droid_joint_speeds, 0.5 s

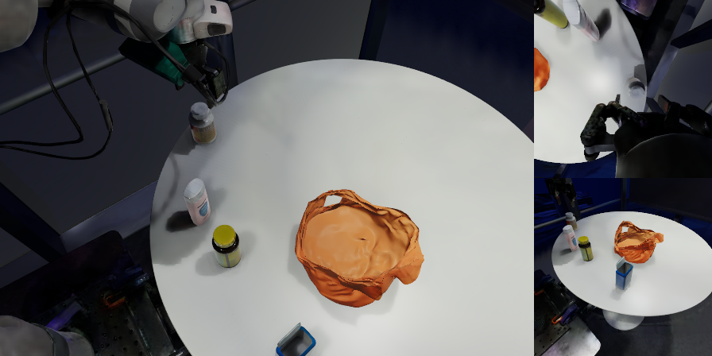R joints 17 6 12 -118 0 122 8, 494 267 141, 0 0 -100, -36 93 0, 84. Camera 286 -314 770, 30 44 -85, 83 -55 0

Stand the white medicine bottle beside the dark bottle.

[0.01, 0.14, 0.01, -0.08, -0.04, 0.22, 0.04, 0.04]
